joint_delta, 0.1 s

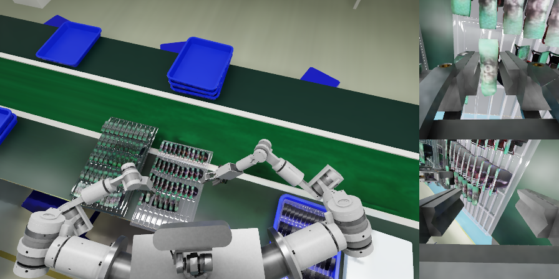R joints 132 -70 -122 -87 70 77 49, 348 -42 170, -4 64 -76, 6 -76 -64, 63. L joints 61 76 -44 -98 -36 98 -58, 345 283 61, -1 -4 -100, -18 -98 4, 22. Camera -84 -30 1399, 49 -2 -87, -5 -100 0

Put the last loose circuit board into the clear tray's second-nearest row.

R500500500500500500500502 L485514535518515514509494
